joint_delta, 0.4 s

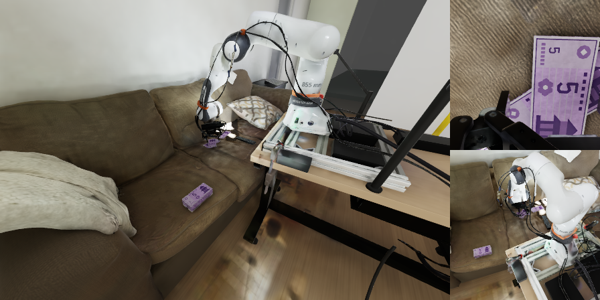R joints 12 76 -11 -90 24 156 37, 556 -19 166, -13 -4 -99, 77 63 -13, 88. Camera -76 812 779, 44 -70 -56, -85 -53 0

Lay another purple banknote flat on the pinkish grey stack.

R503535496536505520515501
